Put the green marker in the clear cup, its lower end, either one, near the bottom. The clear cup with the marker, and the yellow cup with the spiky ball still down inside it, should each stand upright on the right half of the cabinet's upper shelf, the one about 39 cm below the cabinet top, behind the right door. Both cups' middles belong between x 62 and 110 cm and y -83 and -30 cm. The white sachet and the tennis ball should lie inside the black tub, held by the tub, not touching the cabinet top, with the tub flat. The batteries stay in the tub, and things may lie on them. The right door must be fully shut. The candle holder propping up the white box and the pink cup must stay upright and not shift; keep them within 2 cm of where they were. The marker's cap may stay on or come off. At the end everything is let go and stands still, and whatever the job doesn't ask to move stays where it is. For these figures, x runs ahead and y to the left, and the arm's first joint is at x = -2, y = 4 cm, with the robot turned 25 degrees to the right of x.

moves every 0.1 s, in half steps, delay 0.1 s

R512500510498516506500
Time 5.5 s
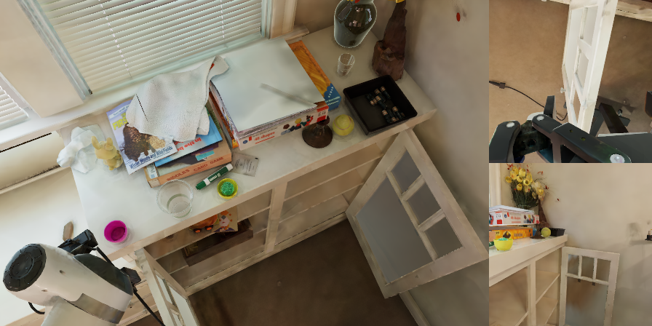C563 R430722273508600497579496562089e532659222

R526500519495530512500
R547500534491554524500
R570494541487572531500
R590488542485584534500
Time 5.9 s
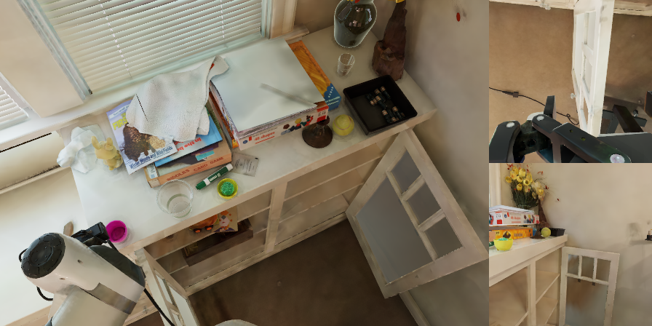C563 R431724279497600494589506545089e538653224

R603486536485588534500
R606488526486590532500
R604492522486590532500
R603494521486590532500
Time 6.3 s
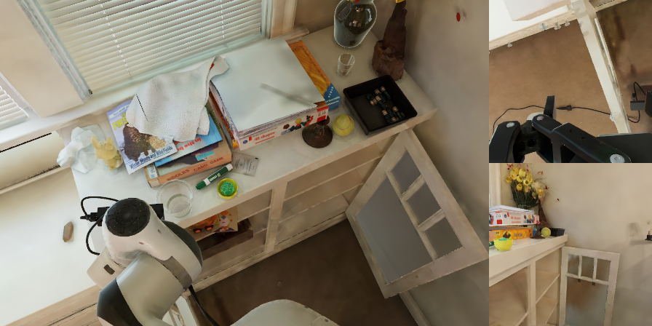C563 R441722290475596492597526503089e553640224

R602494525486590532500
R604496532486590532500
R604496538485590534500
R603496545482590534500
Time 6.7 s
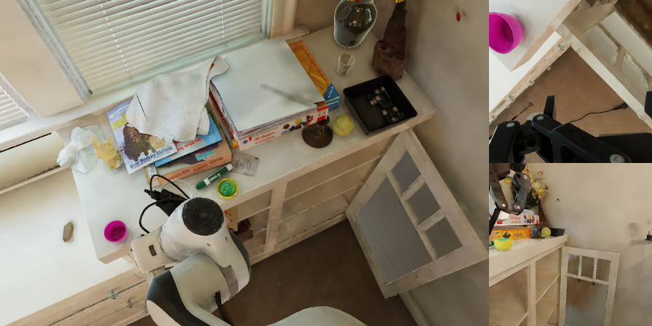C563 R453723297456590499582541460089e563631218

R602498549480588536500
R601498554478586536500
R599500557475586536500
R598500561471584538495
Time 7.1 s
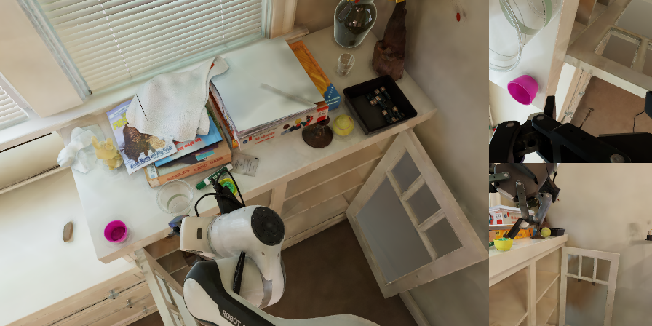C563 R466724307441580512549547426089e569627215

R594500566469582540495
R593502570468578541493
R590504573467574543500
R589506577467572543500
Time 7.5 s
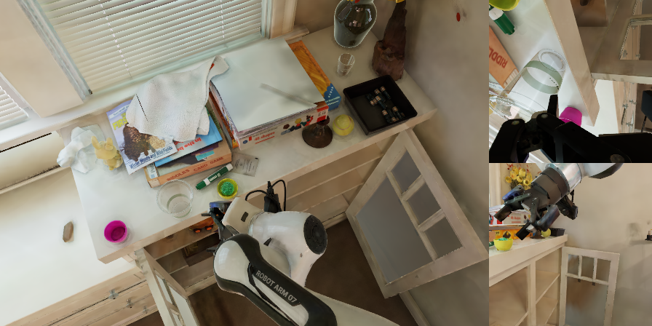C563 R479726318433570525503537407082e572626215

R587508583467572545500
R583512588467572545495
R580516591467572545495
R565514584473560538500
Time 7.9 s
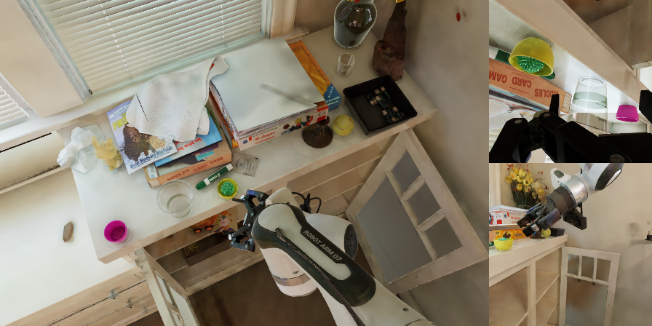C563 R493727329430560539462515409076e575627218

R551510577479550532500
R527504554486532520500
R510500537494518510500
R499496526498510506500
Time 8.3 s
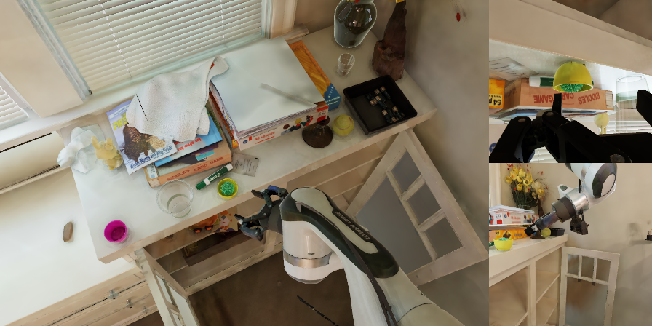C563 R500729336431555547444501417076e577628221

R496494520500506503500
R497494519500506503500
R497496516
R498498514
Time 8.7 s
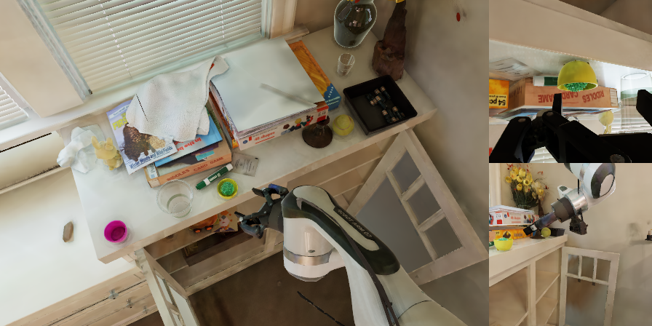C563 R500729338431554548442500418076e576629221

R498500509
R498502506
R497500500
hold
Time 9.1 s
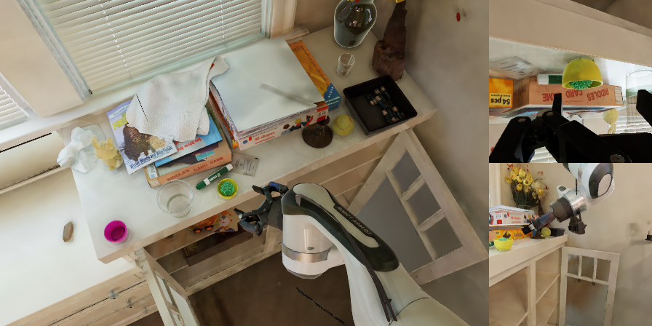C563 R500729339432554549441499419076e576629222

hold
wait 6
R499510510
R496520523501502498500
R480534536
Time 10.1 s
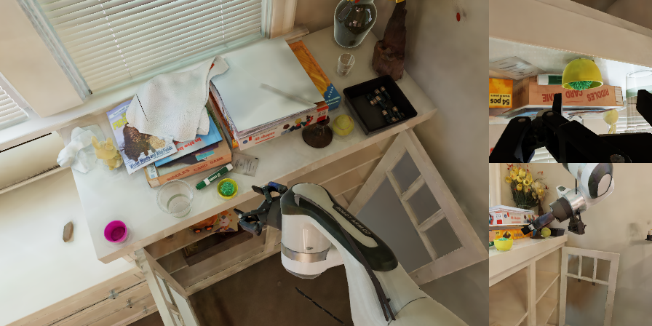C563 R500729339432554549441500419076e576630224

R464546546
R452552548
R448554550
R456546544
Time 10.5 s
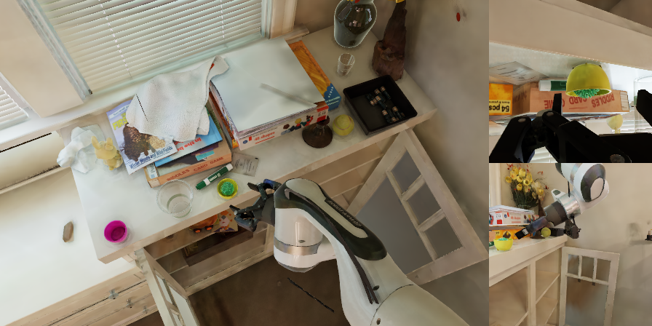C563 R495734344432554550441500419076e573634228

R465534539
R478520529
R489510522
R494504516
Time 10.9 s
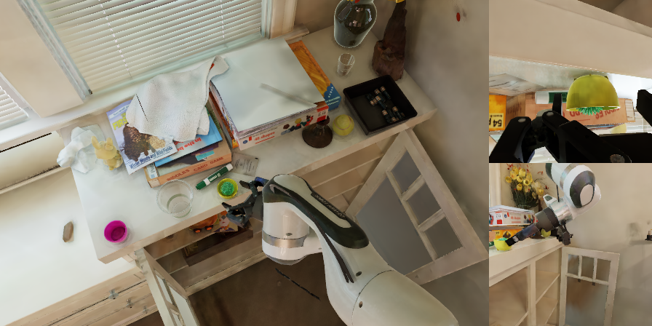C563 R491738347432555549441500419076e571638233

R498502512
R496502507500500500460
R497504503500500500460
R497504500500500500460
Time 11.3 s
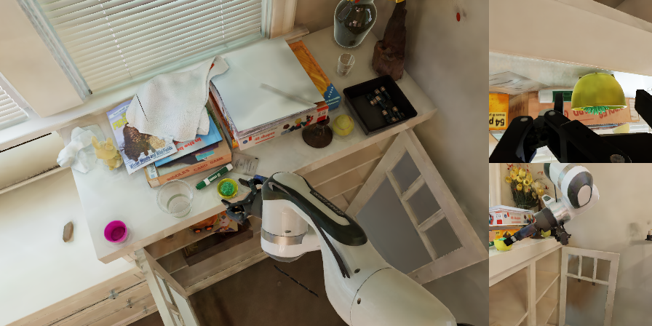C563 R491738349433554550440500420064e571639234

R498504499500500500460
R500502500500500500460
R501502498498500499460
R501502498498500499460
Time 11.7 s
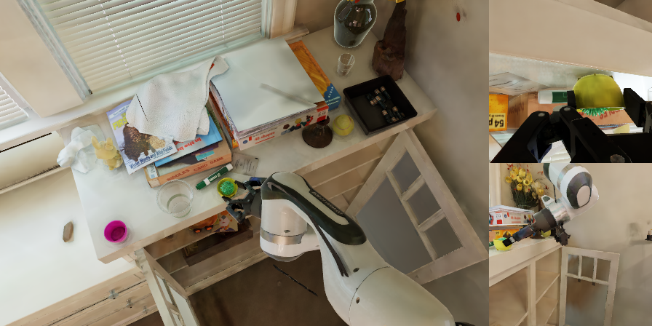C563 R490739349433554550440500420053e570640234

R507486485498500499460
R513470475
R546462442
R579456409
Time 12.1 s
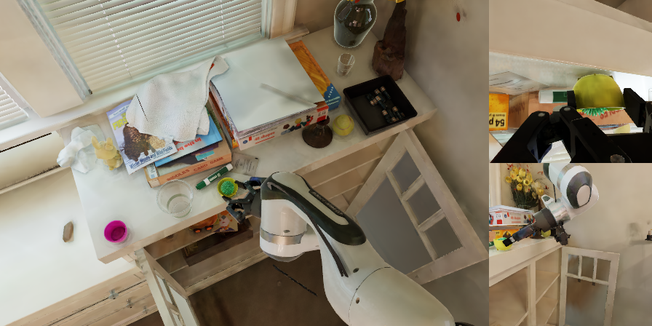C563 R491738348433555551440501420053e571638233

R613476394
R635494392500502503490
R640540430500504503490
R634578468500508506490
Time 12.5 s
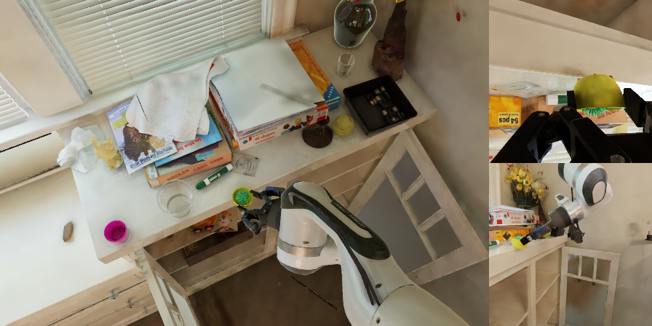C563 R507739339436556552438501422053e575633227

R621606502500510506490
R610624524500512506490
R604634538502512504490
R599638547502512504490
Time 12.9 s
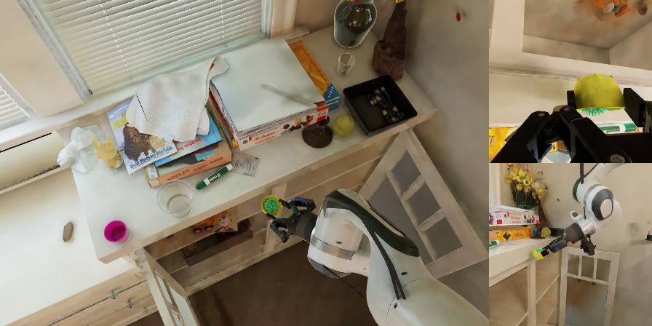C563 R526756341440556556432501426053e579636232

R597636558502514504490
R597632565503514505490
R596632570503516505490
R596632573503516505490e500606581
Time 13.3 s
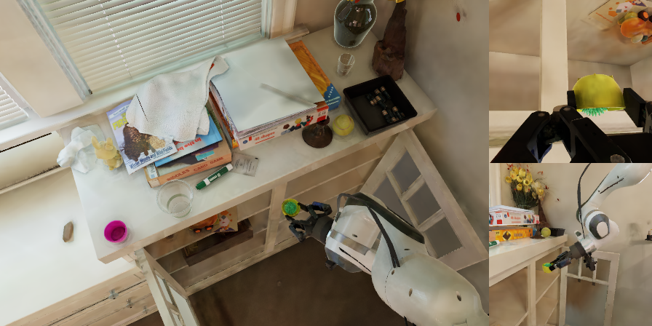C563 R542777348444557560427501432052e581647244

R583636578503514505490e491618579
R567638582503512505490
R533644591503508505490
R510648600503506505490
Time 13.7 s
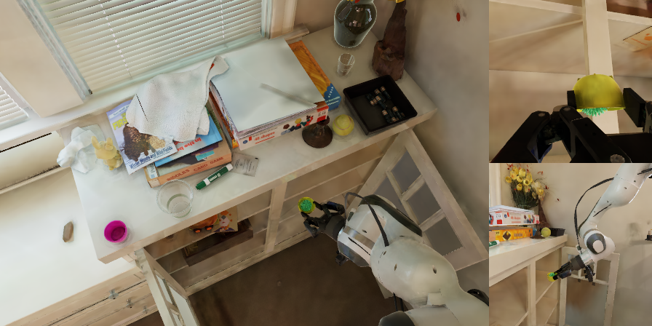C563 R555797357449557564422502437052e581664254

R491652610502504507490e469696555
R481656620502502507490e467718543
R472646617500502506490
R466636612500502506490
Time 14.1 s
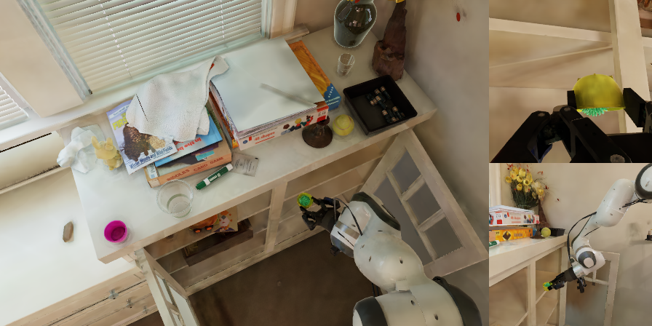C563 R555818371449556566422502438052e578688261

R467604595
R469572584
R471546575
R475530570
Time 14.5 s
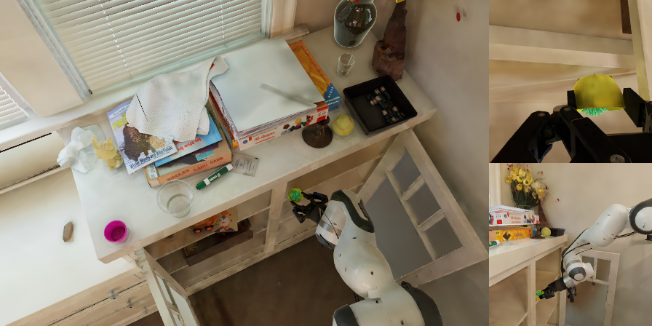C563 R549832381449556565422502437052e575712260

R480520559
R484518550
R494514535499502504490
R503508524500502506490
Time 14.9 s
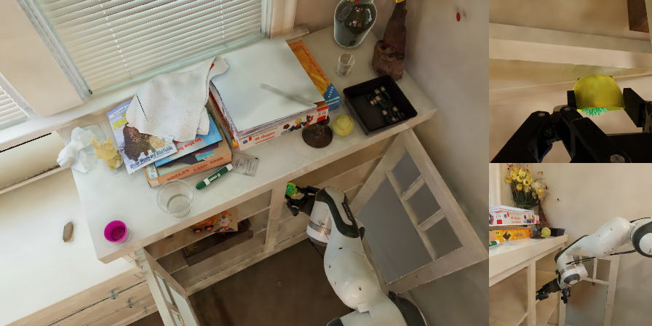C563 R544834387449556565422502437052e574726257

R510504516499504507490
R518500513498504506490
R521496512498504506490
R524496512497504503490
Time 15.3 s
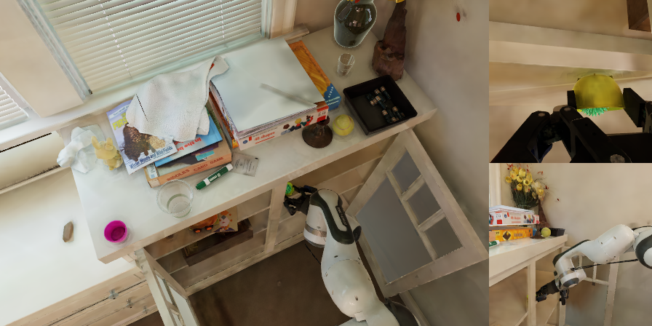C563 R543835388448555565423502437052e575733254

R524496509497504503514
R520506501497504503511
R511518491496502502511
R503520487496500502505
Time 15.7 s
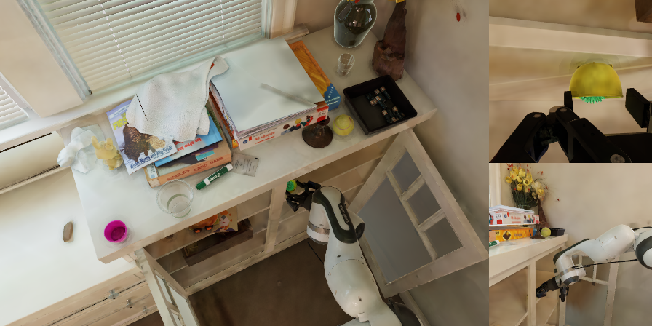C563 R546832391448554567421501438063e576733254

R496520486
R496518486
R496516486
R496516489
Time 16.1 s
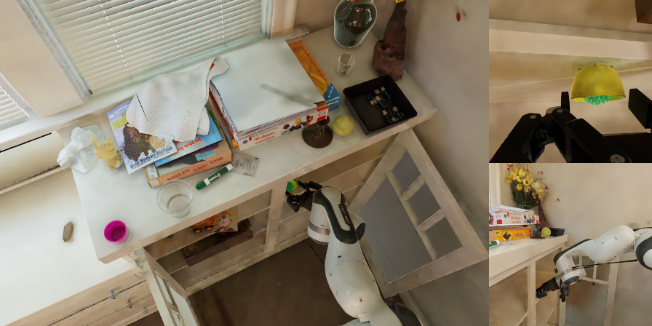C563 R546833390448554566421500438063e577734254

R496508492
R496500499
R497498500
R497494503
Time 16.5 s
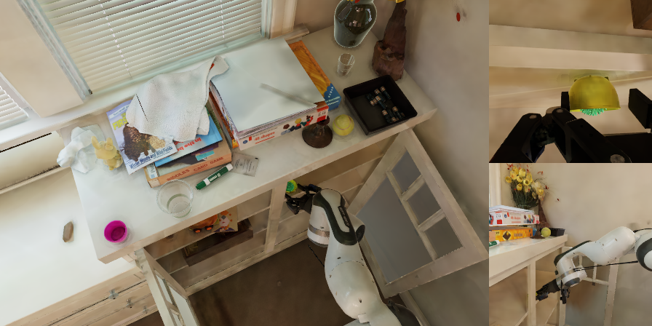C563 R546835389448555566422500438063e577735254

R497494503
R499494502
R499494504
R499490504
R499482510
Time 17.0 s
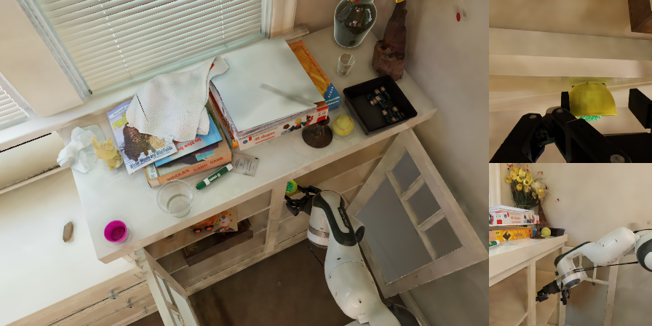C563 R546837388448555565422499438063e577735253

R498482512
R498482512
R498482512
R499482510
R501486508
R502494504
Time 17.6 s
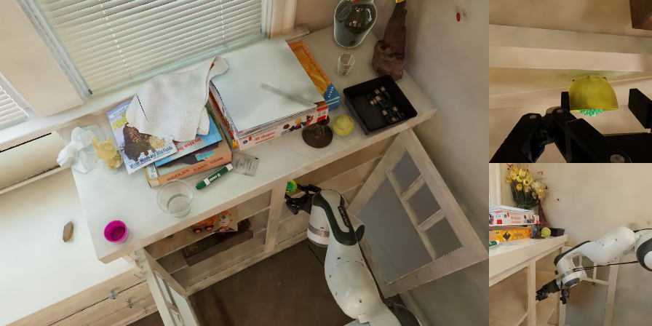C563 R545834389448554566422500438063e577735254

hold
R503504497
R504506495
R504506495
R503504497
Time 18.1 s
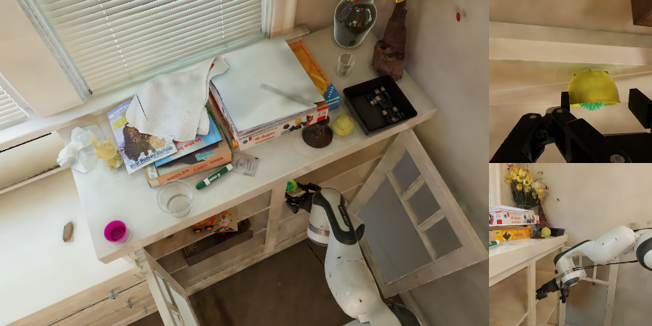C563 R546834389448554566422500438063e577734254

hold
hold
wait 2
R509490489
R521480478
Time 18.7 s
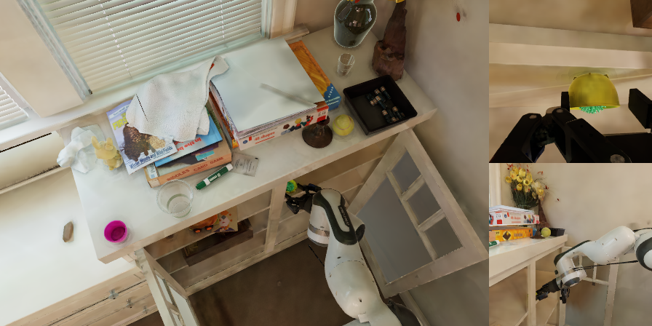C563 R546835389448555565422500438063e576731255

R533458457
R543434439496500502500
R540404406490496499500
R538394365480492496500
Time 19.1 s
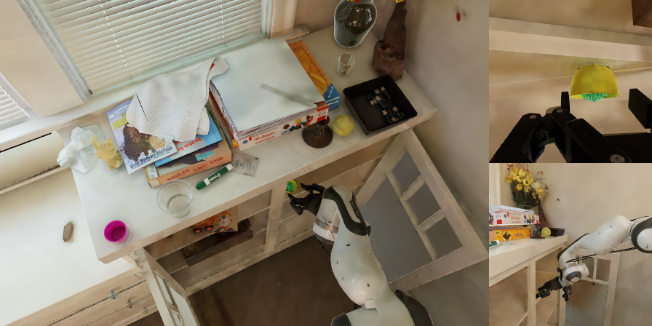C563 R549824389446551567424503435063e576714259

R521410319469488490500
R511456263459484481500
R484488233455474473495
R461494229456470466495e467292436
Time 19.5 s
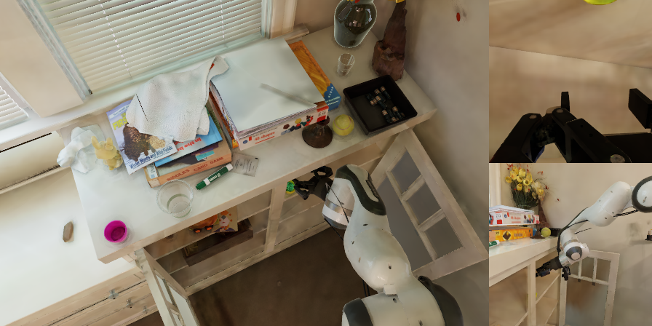C563 R546795387443552563430509430063e575685260

R449484243461468462492
R443452282470468461500
R434396343486466464494
R428354393494466466500
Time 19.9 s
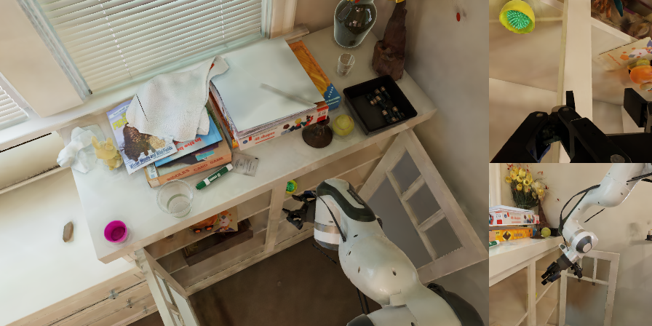C563 R534792355444571542447509415055e569661250

R425338421501466467494
R425338434503466469500
R424344447506464465494
R425348455507462464500
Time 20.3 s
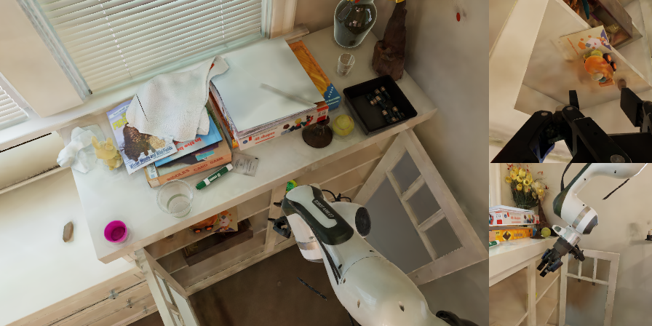C563 R519769343448580530471517406049e565644237

R423350467508462465493
R418348473510462466500
R415352480510460466494
R414356490510458466500
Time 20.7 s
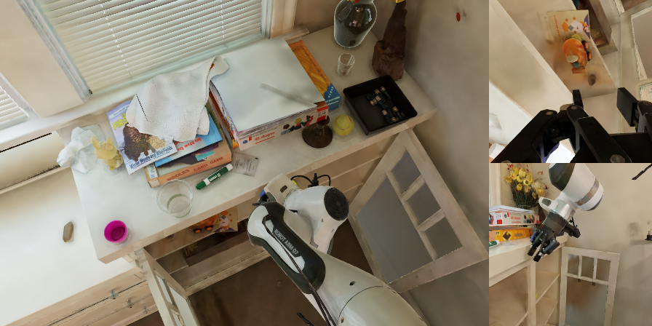C563 R505748335457588522501524403042e563635225

R405376522512456461495
R397394557515456455500
R391430599517456449500
R413464604513472459500
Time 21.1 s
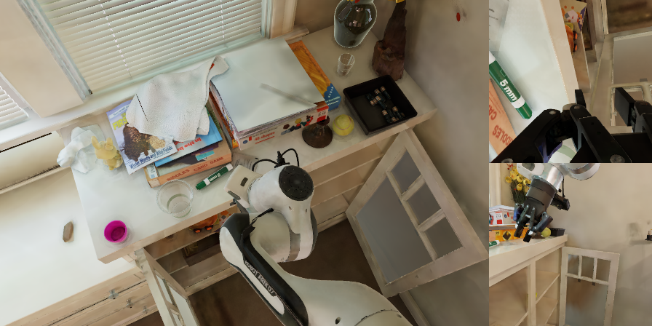C563 R491730333470594516533526409037e559634221

R410490623515474458500
R426508613514482465500
R425506614515480463500
R419502612517478464500
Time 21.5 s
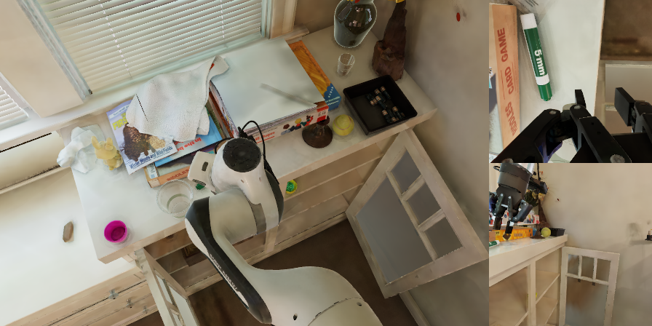C563 R483728342485598516550521416037e550645228

R433498592515484473500
R447496576513490485500
R462494557511496493500
R477492543508498496500
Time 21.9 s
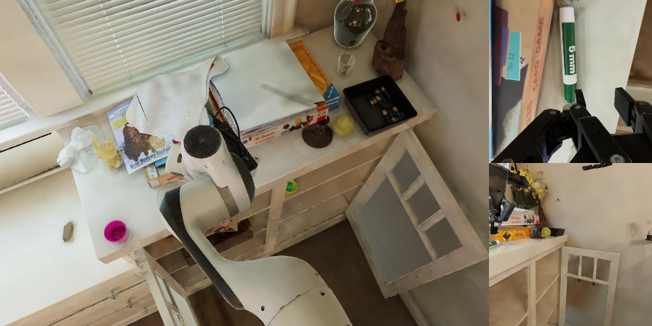C563 R476729350495598518558518420037e544658235

R482490534507500498500
R483490530508500499500
R478490526508500499500e495524512
R473484519509498502500
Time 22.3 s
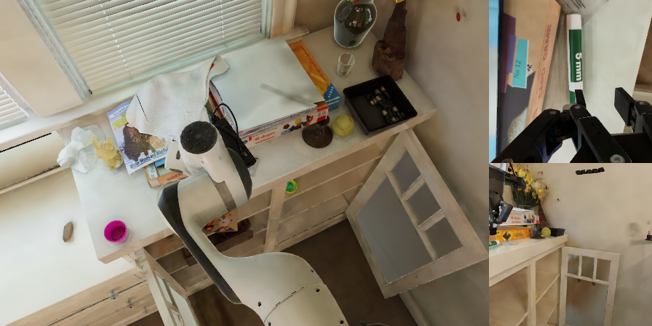C563 R478731352497598518558516420037e543662237

R473474514507500504500e497508503
R474468509506500505500
R481468505505502507500
R490478499e504486495
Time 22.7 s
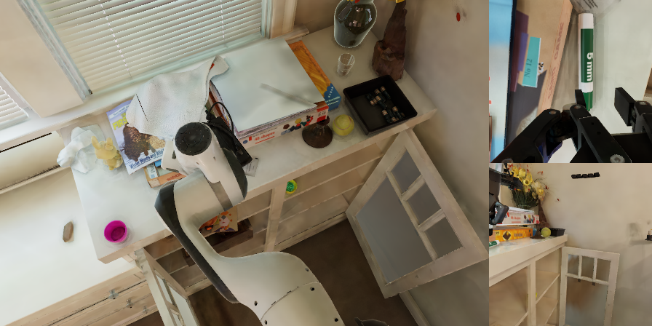C563 R475729354496598521559519421037e542665238

R497492497
R503498497
R504500495
R504498495
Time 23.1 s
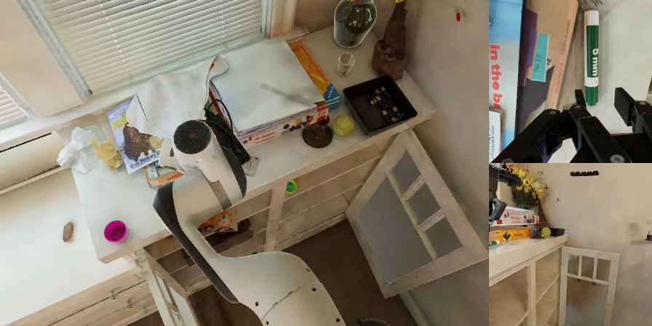C563 R474729355495598521558520421037e542665239

R502498494
R502498494
R502500494
R504502495
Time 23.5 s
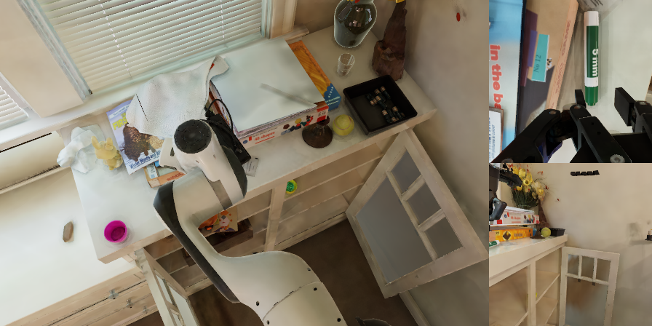C563 R474728354495598521558520421037e542665239

R503502497
hold
hold
hold
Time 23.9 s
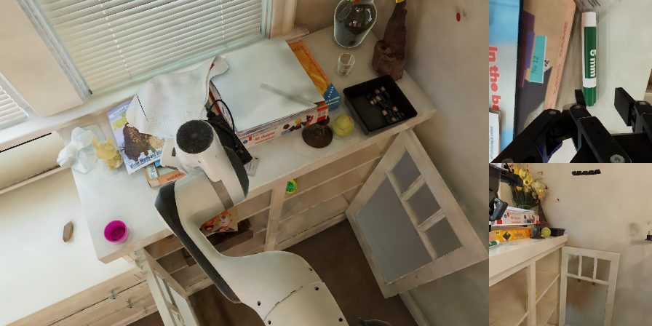C563 R475728354495598521557520421037e543664238

hold
hold
hold
hold
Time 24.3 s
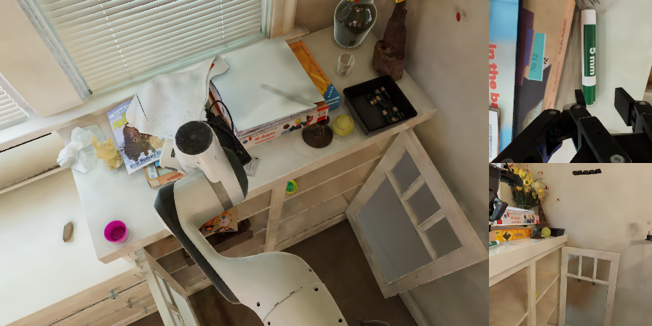C563 R474728354495598521558520421037e543664238

hold
R500514506
R499528507
R498550512501498498500
R496570517
R493572518
R490566518
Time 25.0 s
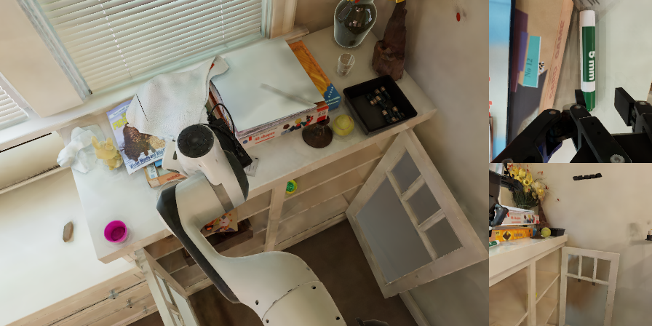C563 R475735354496598521558520421037e542665238

R490550518
R491536516
R491522516
R491516514
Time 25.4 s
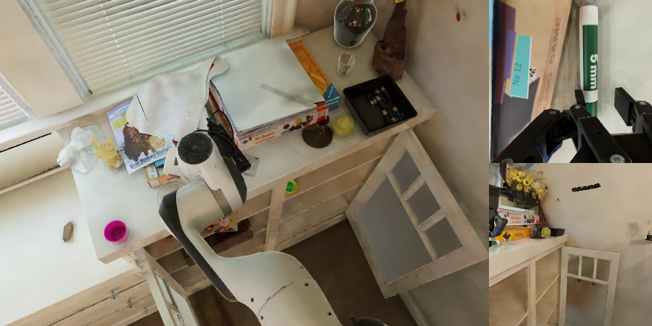C563 R475741355497598521558519421037e541667239

R490516515500498503491
R491518516500498503491
R491520516500498503488
R491522516500498503494
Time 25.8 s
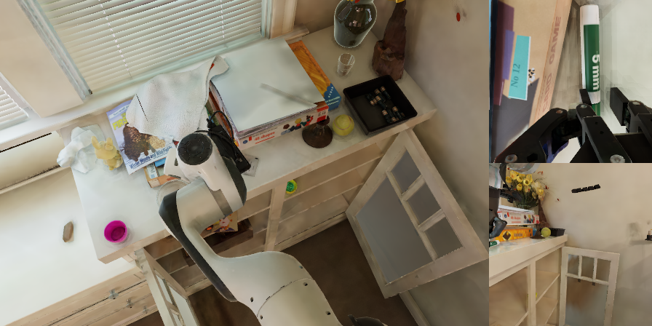C563 R475741355497598521558519421027e541668239

R491520516500498503493
R490520515
R489516517
R489512517
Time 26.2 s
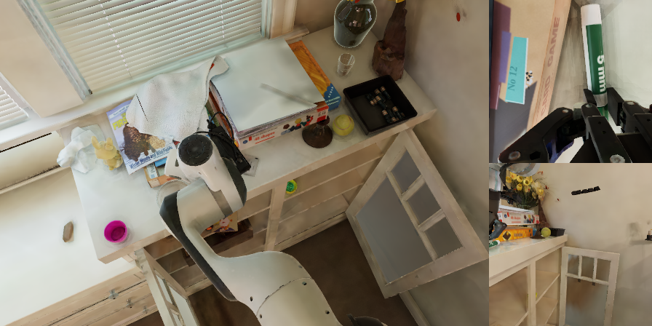C563 R475743355497598521558519421020e541668239

R490512515500498503480
R489512517500498503480
R489512517500498503482
R488512514500498503482
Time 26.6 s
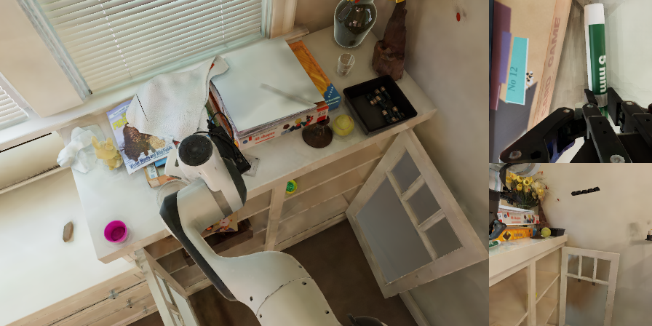C563 R475743356497598522558519421018e541669240

R491512511499498502482
R491512508
R492512506
R492512506
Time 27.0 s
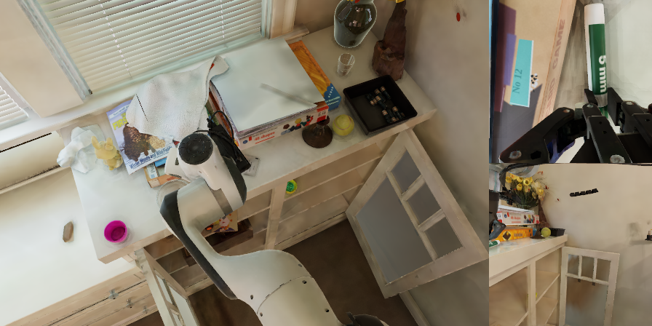C563 R475743357497598522558519421018e541670240

R491512505
R491512505
R491512505
R491478495
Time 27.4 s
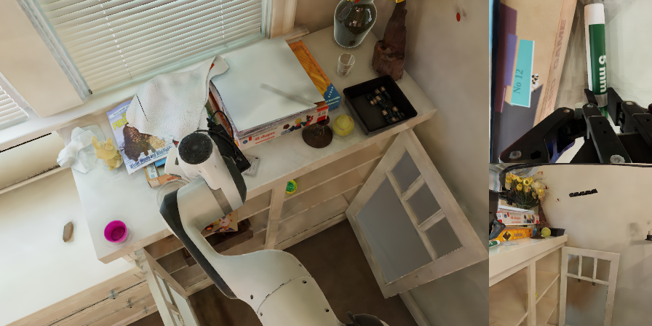C563 R475743357497598522558519421018e541670241

R489446485
R486396473497500510490
R482348459496502517490
R475316453487510541490
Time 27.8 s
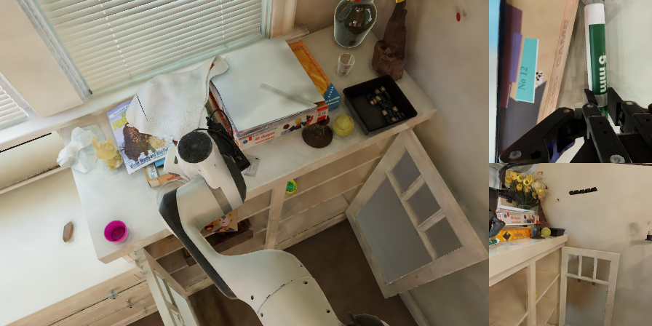C563 R474737357495597522558521421018e543667240

R473308446479518563490
R471322444470526579490
R474340447468530588490
R464368446467534589490
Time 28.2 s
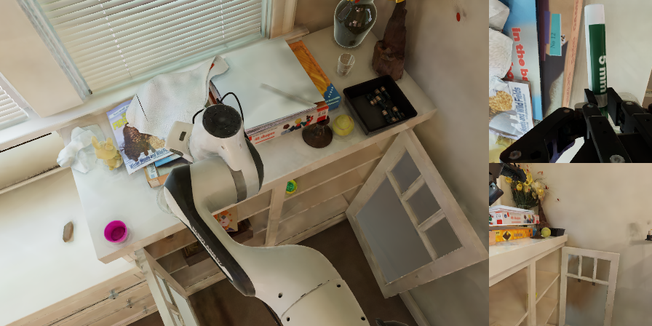C563 R468712353465592515540530413018e549655237

R452390442467536589490
R439420433466540587490
R431438429465544585490
R430452425465546583490
